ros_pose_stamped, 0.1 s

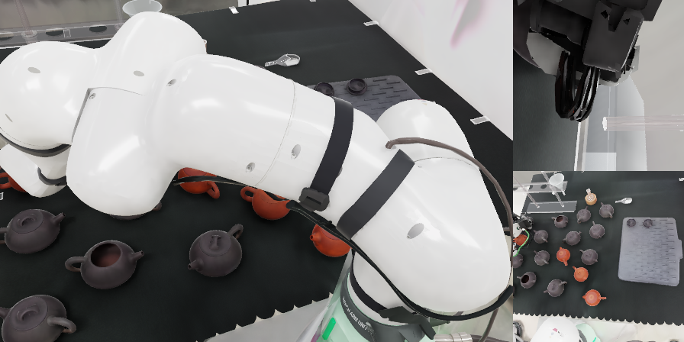R 692 491 54, 86 -4 -51, 4 100 -3, 67, tips -11 -84 261, -13 10 267, -38 -48 187, -55 -49 184, -73 -50 175. Camera -247 307 724, 66 -27 -70, -35 -94 4
pose: {position: {x: 0.6916, y: 0.4910, z: 0.0541}, orientation: {x: 0.009, y: 0.868, z: -0.020, w: 0.496}}
gripper: {position: 0.0669}
thumb: {thumb_x: -0.0113, thumb_y: -0.0845, thumb_z: 0.2606}
index: {index_x: -0.0130, index_y: 0.0098, index_z: 0.2669}
middle: {middle_x: -0.0377, middle_y: -0.0483, middle_z: 0.1875}
ring: {ring_x: -0.0555, ring_y: -0.0487, ring_z: 0.1836}
little: {little_x: -0.0734, little_y: -0.0503, little_z: 0.1749}

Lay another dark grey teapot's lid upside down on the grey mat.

pose: {position: {x: 0.6955, y: 0.4961, z: 0.0529}, orientation: {x: 0.013, y: 0.866, z: -0.003, w: 0.499}}
gripper: {position: 0.0724}
index: {index_x: -0.0130, index_y: 0.0097, index_z: 0.2669}
